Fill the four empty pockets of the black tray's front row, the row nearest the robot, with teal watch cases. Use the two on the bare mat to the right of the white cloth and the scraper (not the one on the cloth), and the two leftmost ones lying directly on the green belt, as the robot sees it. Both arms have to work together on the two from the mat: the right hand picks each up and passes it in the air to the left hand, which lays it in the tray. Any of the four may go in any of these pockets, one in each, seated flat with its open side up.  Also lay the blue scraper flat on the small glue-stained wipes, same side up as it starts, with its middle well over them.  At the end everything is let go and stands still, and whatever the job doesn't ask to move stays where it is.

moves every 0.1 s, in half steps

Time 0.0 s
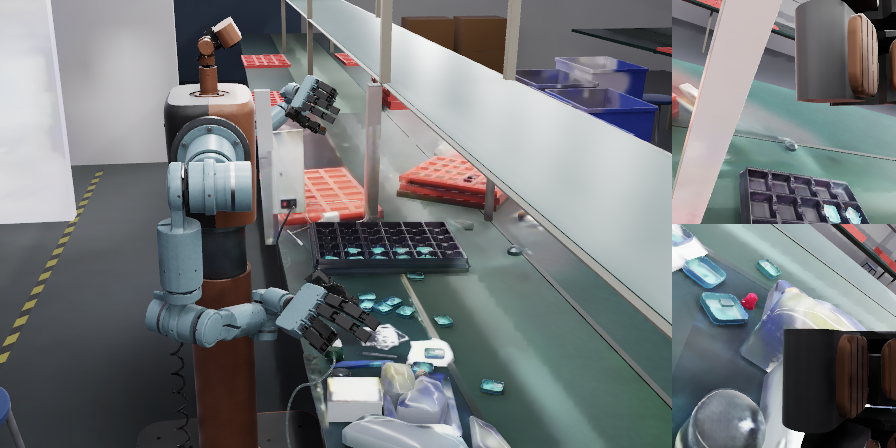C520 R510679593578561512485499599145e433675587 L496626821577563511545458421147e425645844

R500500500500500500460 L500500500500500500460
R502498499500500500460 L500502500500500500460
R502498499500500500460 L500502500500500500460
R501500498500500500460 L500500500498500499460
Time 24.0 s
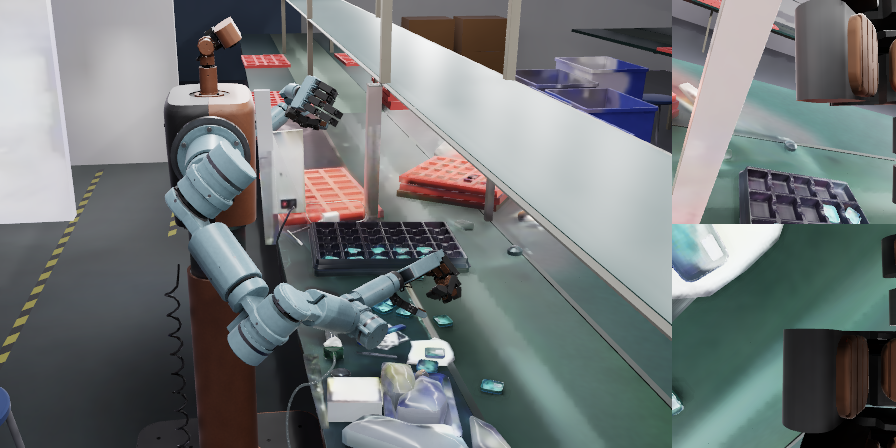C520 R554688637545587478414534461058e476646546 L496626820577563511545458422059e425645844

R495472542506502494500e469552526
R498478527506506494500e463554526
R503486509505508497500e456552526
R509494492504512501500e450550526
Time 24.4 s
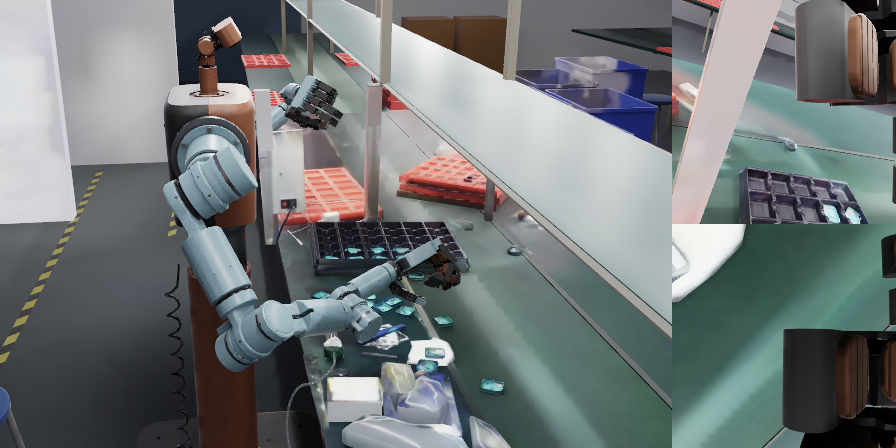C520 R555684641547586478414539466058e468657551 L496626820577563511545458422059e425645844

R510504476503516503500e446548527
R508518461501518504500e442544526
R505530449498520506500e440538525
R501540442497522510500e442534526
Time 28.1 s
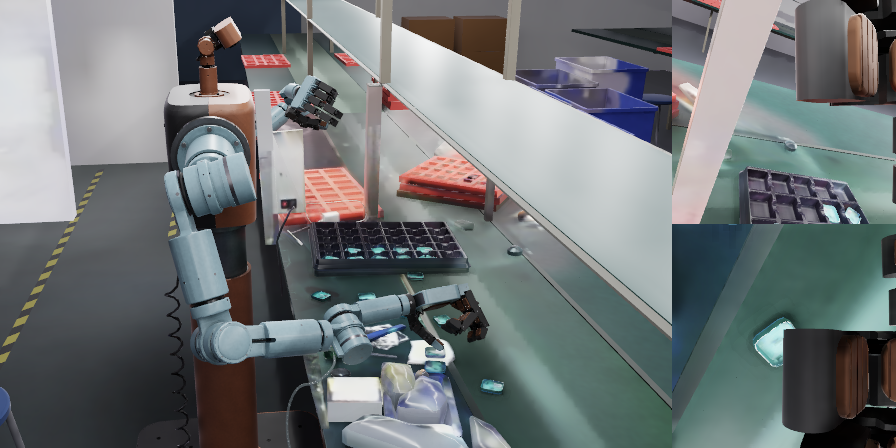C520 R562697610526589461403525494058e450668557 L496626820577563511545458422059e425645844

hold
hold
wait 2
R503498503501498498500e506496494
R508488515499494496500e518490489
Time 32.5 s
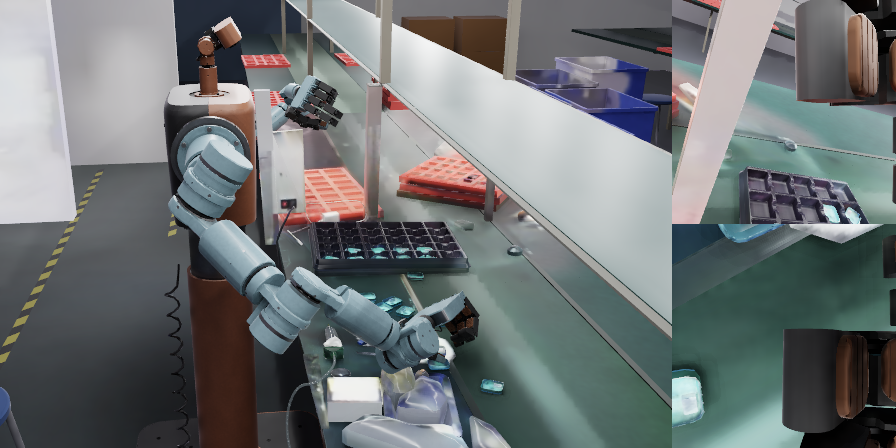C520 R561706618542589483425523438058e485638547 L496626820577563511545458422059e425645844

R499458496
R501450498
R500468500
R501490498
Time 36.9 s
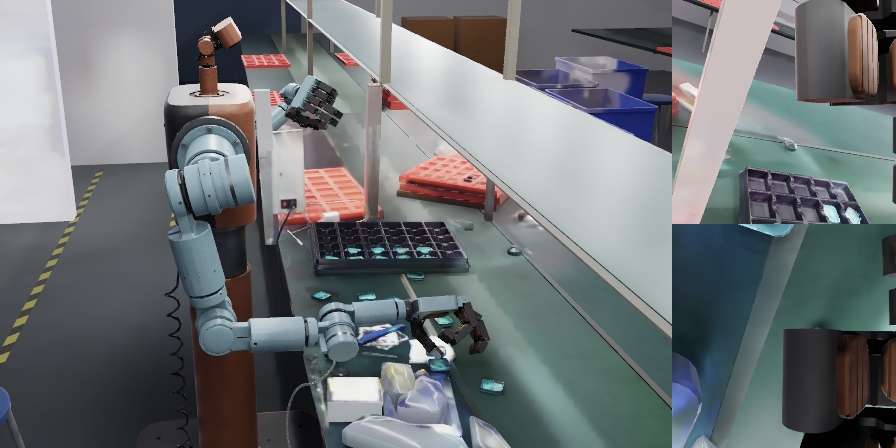C520 R562703609516589457404524514058e441677583 L496626820577563511545458422059e425645844

R502512492
R501520498
R500516500
R500510500e508496481
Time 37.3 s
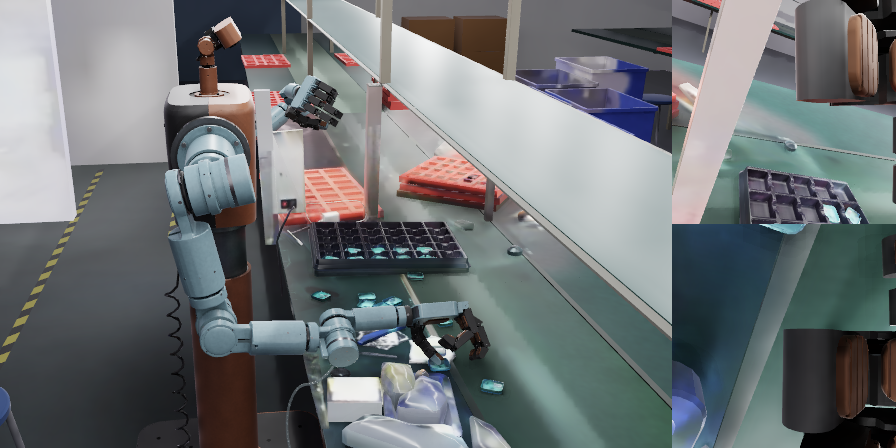C520 R562706609517589457404525514058e442677582 L496626820577563511545458422059e425645844

R506504500e514496481
R512506502
R516500501
R517500499
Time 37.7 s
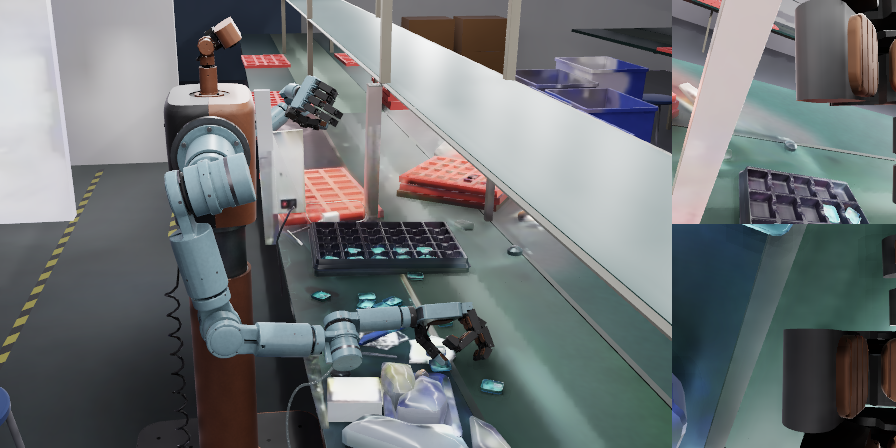C520 R565707609516589458404524514058e445677580 L496626820577563511545458422059e425645844

R515500498
R515500500
R506486500
R499472498
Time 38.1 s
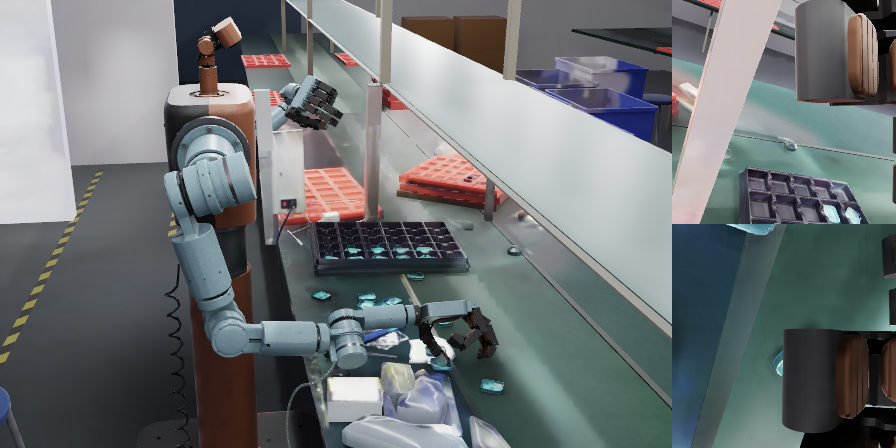C520 R567705609516589457404524514060e447677581 L496626820577563511545458422059e425645844

R497458497
R499450502
R500470500
R500492500
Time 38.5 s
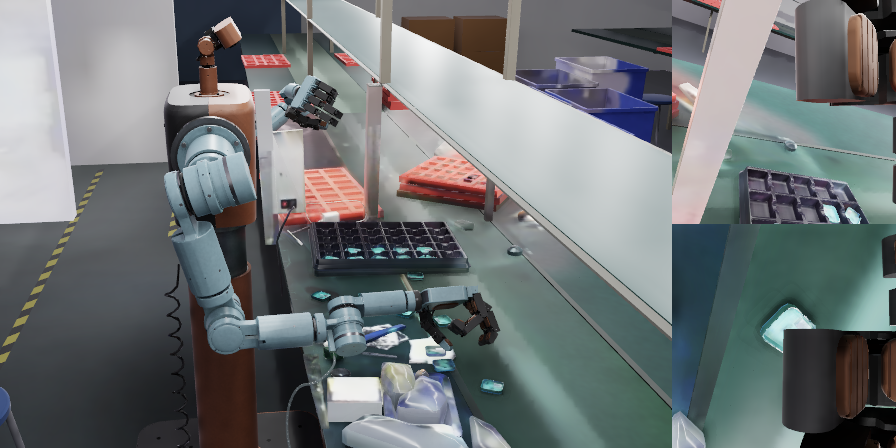C520 R567698609517589457404525514059e445677584 L496626820577563511545458422059e425645844

R500500500
hold
R489502507488490505500e499498489
R460512527465464512500e495492448
R429522539449444516500e492484416
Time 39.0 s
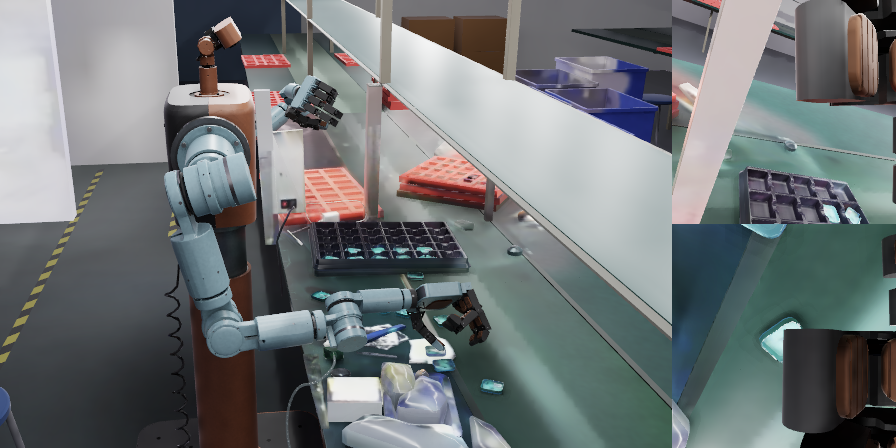C520 R561700613520581446402519492059e445677579 L496626820577563511545458422059e425645844

R429528533459452512500e491484428
R467514513482478505500e495492469
R494504500
hold
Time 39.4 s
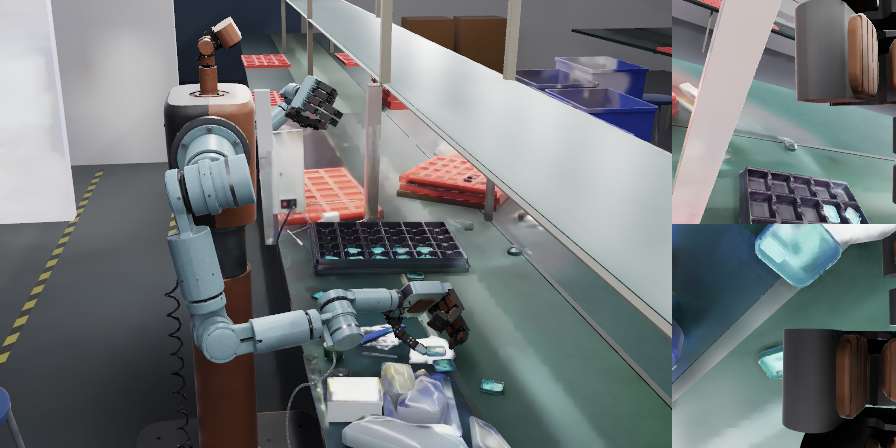C520 R554703616526575439404513475059e444675572 L496626820577563511545458422059e425645844

hold
hold
R503504490502508501500
R506508479502516501500
R507508477500518500500
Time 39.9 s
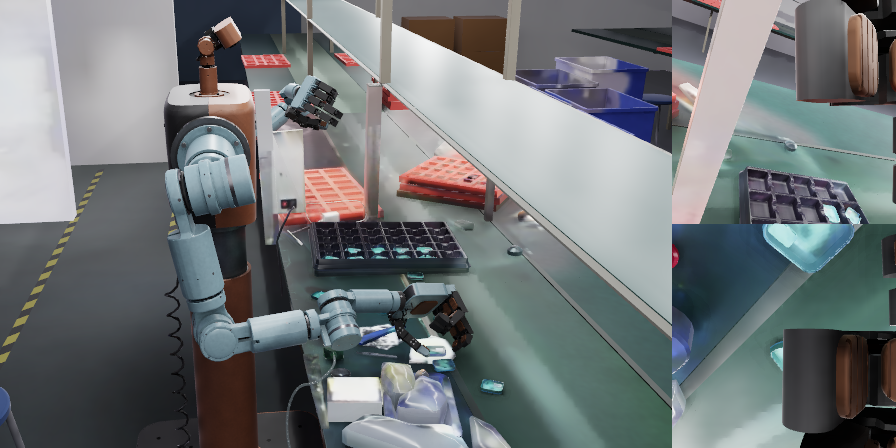C520 R555703613522574437403514482059e442676577 L496626820577563511545458422059e425645844

R507510477500518500500
R506510479502518501500
R508510480502518501500
R505512489502510501500e493504542
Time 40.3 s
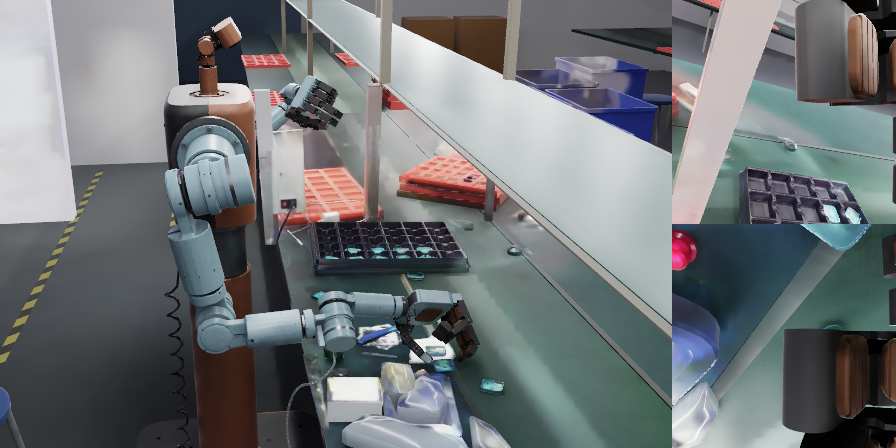C520 R557705608514574435401513494059e440678586 L496626820577563511545458422059e425645844

R501514498e494502519
R499514504
R499510502
R502506501500500500489
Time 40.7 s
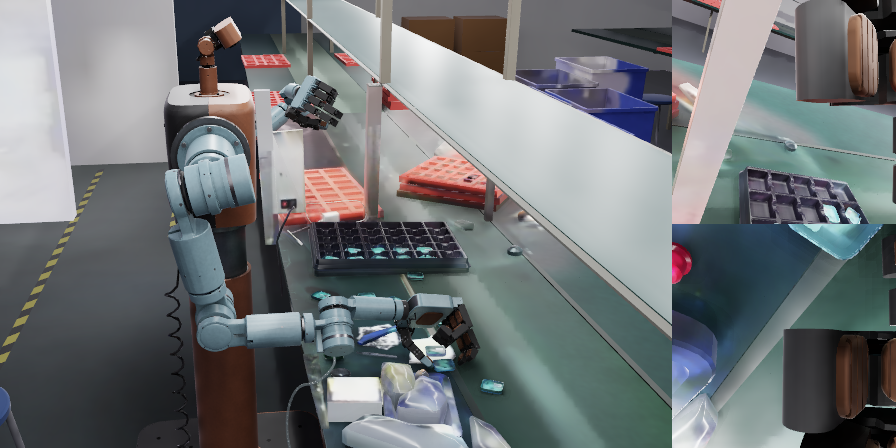C520 R557708608513575436401513495056e440678589 L496626820577563511545458422059e425645844

R504506499500500500489
R504504499500500500487
R502500501500500500490e500500508
Re499500510
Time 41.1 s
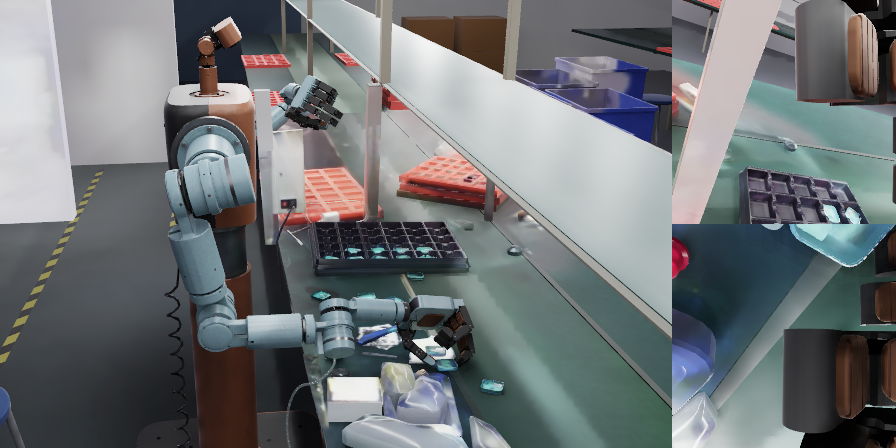C520 R558708608514575435401513495040e440678589 L496626820577563511545458422059e425645844

hold
hold
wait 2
R498478508
R495456515
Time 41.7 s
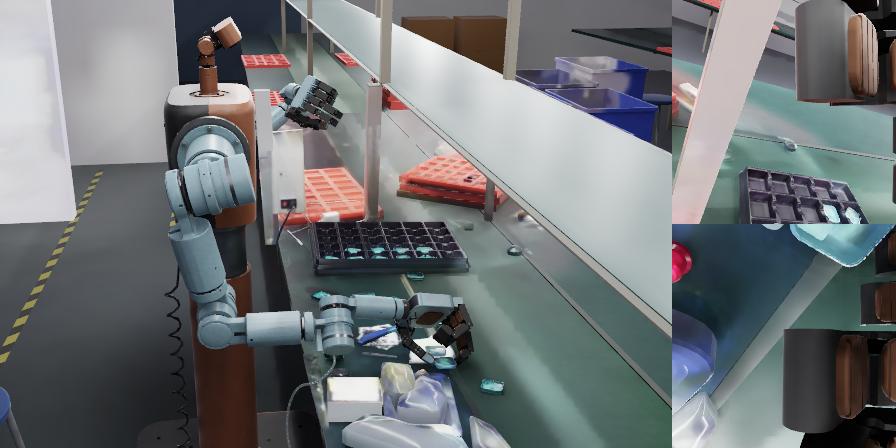C520 R557706609513575435401512494040e440678592 L496626820577563511545458422059e425645844

R497440516
R498436512
R502460507e506494548
R501488502e502496526
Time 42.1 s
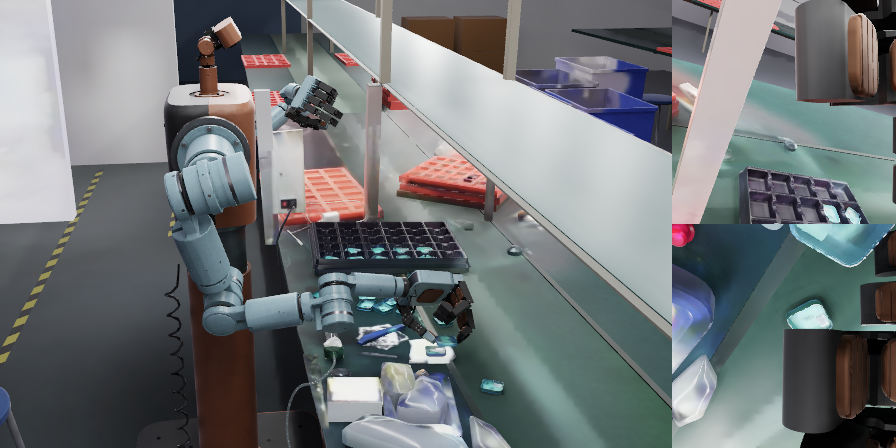C520 R557695611514575435401514495040e440677603 L496626820577563511545458422059e425645844

hold
hold
hold
R501506502498498501500e504500501
R507522504494490506500e516502495
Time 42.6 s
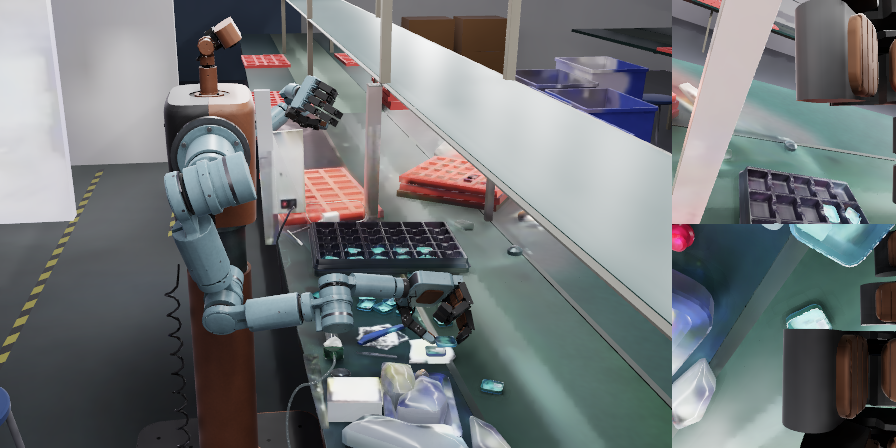C520 R557697611514574434401512493040e442677603 L496626820577563511545458422059e425645844

R515540507492480512500e532502485
R523552507491474514500e546502474
R527556508493468515500e556500469
R529548507496462511500e562496467
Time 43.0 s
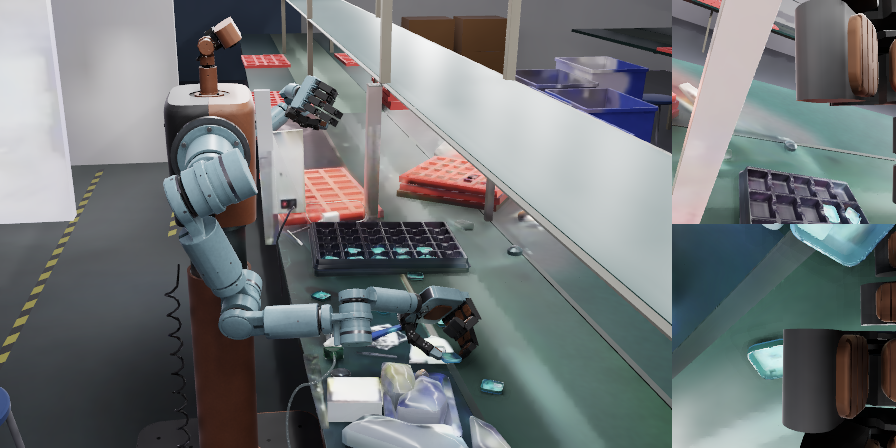C520 R562707614522572434405502470040e450677599 L496626820577563511545458422059e425645844

R532534506500462506500e566492464
R532520506506462502500e564488463
R500500500500500500500
R500500500500500500500
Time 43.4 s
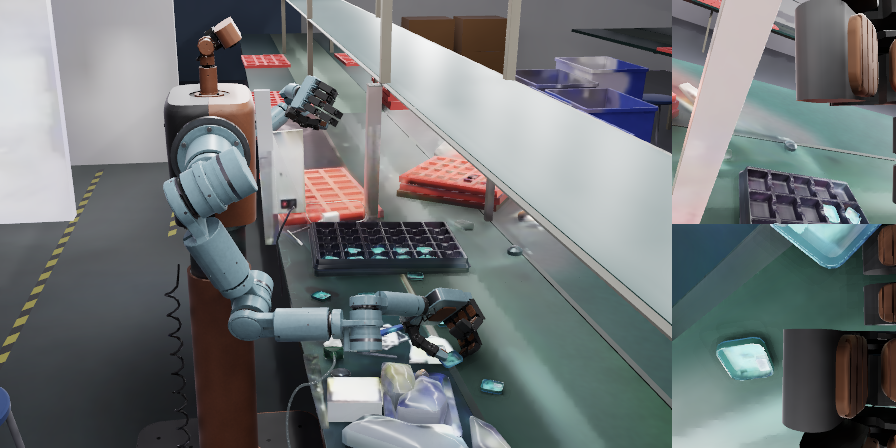C520 R564708615527572436407501463036e455677597 L496626820577563511545458422059e425645844

R506498508495490496500
hold
hold
hold
R500490500
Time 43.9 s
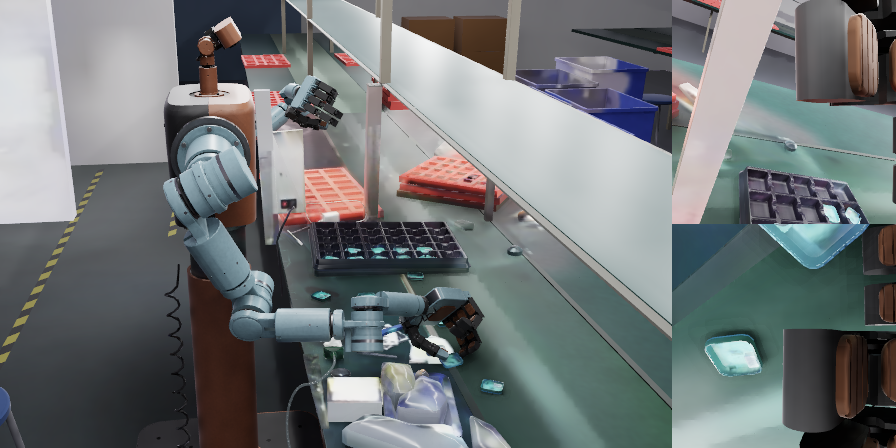C520 R564708616529571436408501460036e455677596 L496626820577563511545458422059e425645844

R501480498
R501464498501500498523
R500452500501500498523
R502470501498500499511
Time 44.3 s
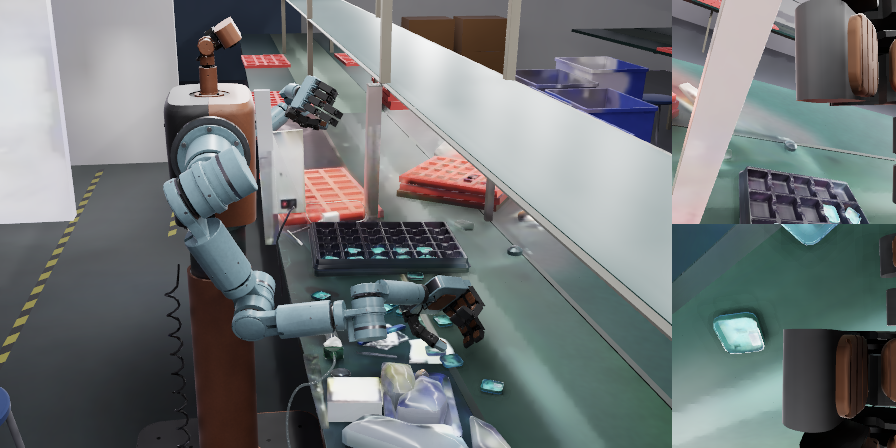C520 R564700616529571436408502460056e457676596 L496626820577563511545458422059e425645844

R502490499
hold
hold
hold
R504496501501500498500e501500496
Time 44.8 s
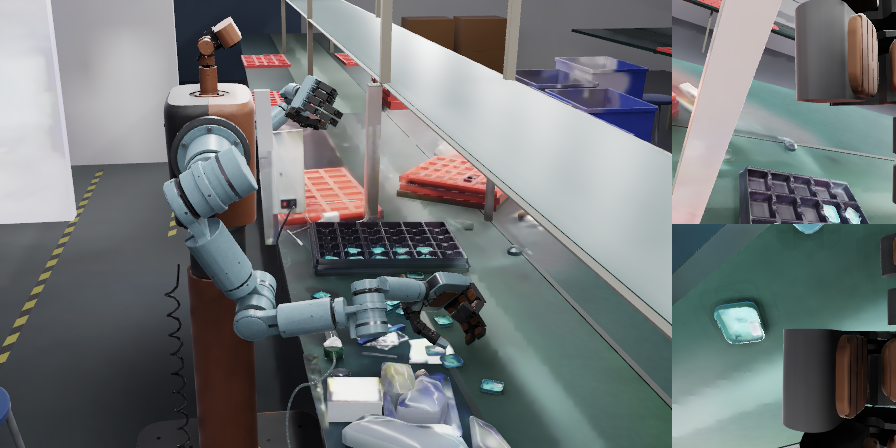C520 R564699616530571436408502460057e457676595 L496626820577563511545458422059e425645844

R512480502502500494500e504500489
R522460503502500488500e509498478
R530444505503500482500e513496466
R532434512504500480500e515494457
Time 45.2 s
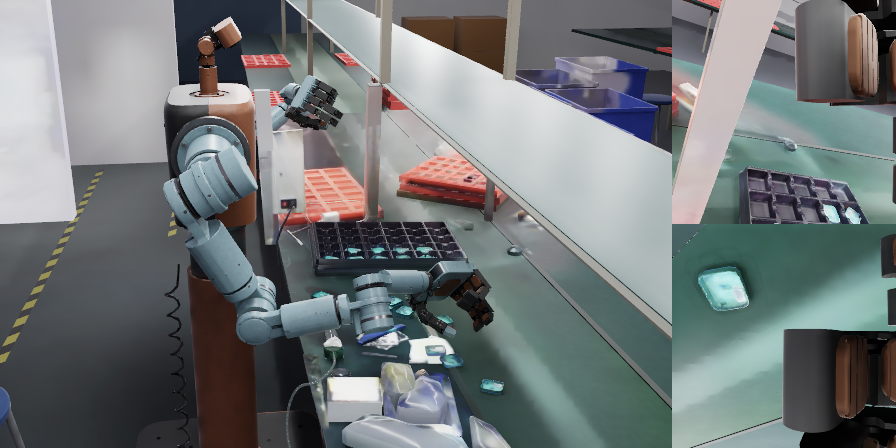C520 R569691617536569438409512460057e459675590 L496626820577563511545458422059e425645844

R530428518506498479500e518492449
R524428524509496478500e518488443
R515436532510496482500e519484439
R505448537510494486500e519480437
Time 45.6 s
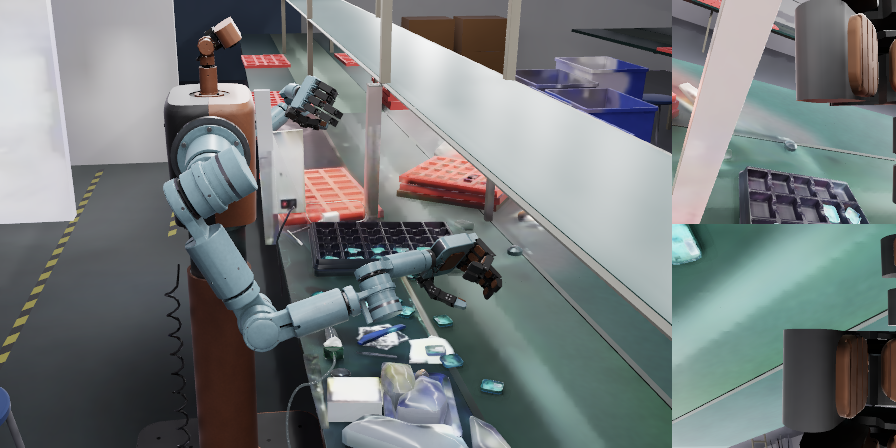C520 R574676624547568444413528460057e463673578 L496626820577563511545458422059e425645844

R497464537511494491500e518476436
R490486532511496497500e516472436
R484508526512498502500e513470437
R478530516512500508500e510468440
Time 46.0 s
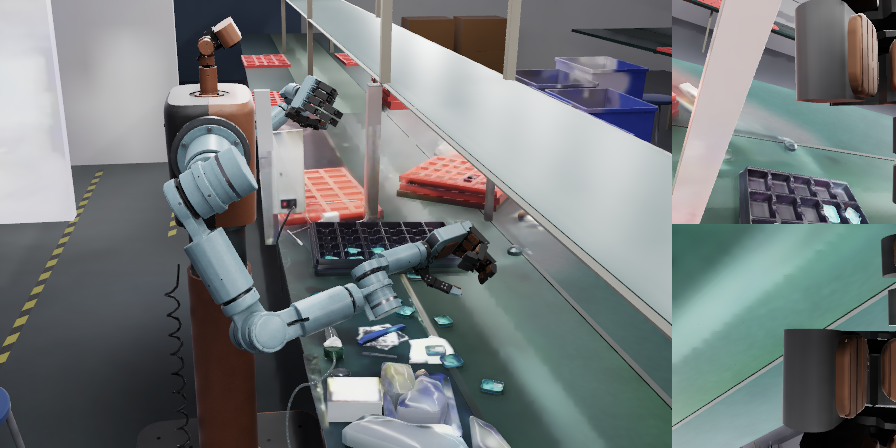C520 R571674630549573453414533462058e466667565 L496626820577563511545458422059e425645844

R474550504508502515500e509468444
R474564490505506516500e505468449
R475572473504510516500e505466451
R476582457502516520500e506460445
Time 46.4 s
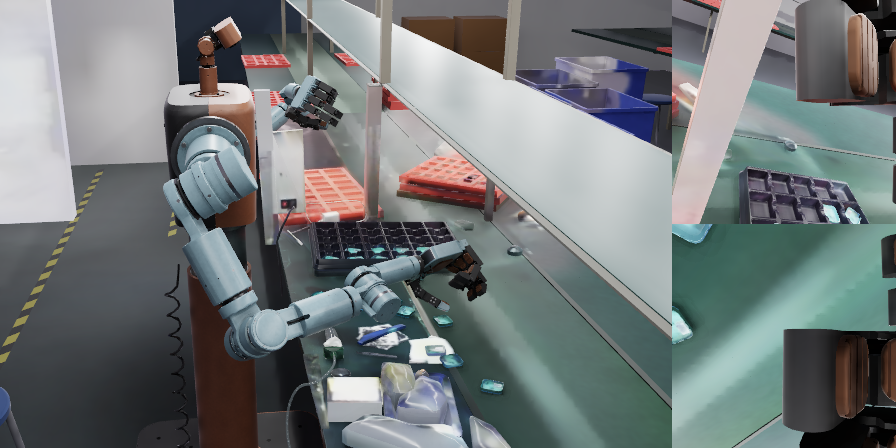C520 R566685630538581456409525466058e466664558 L496626820577563511545458422059e425645844

R474592442500520521500e508452440
R476592430498522520500e514444435
R478576435497518516500e525436432
R483548459497512510500e542426431
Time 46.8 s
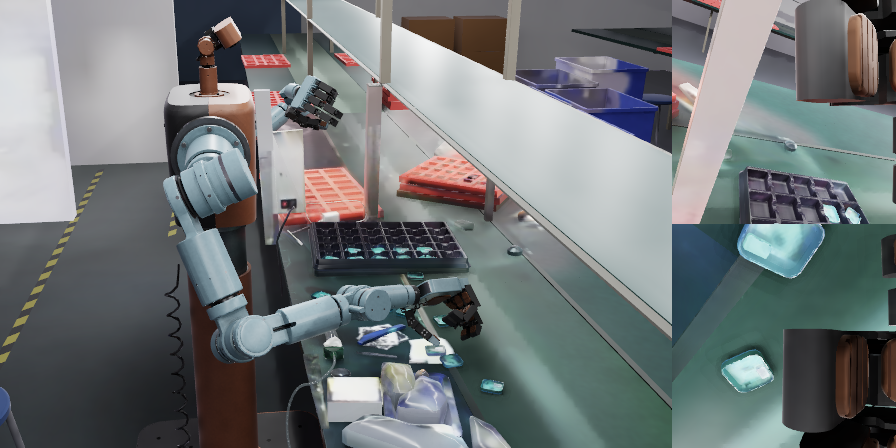C520 R561701618522585452403513478058e460665556 L496626820577563511545458422059e425645844

R489524480498506506500e559420432
R495510496e570414428
Re574412429
Re574412429
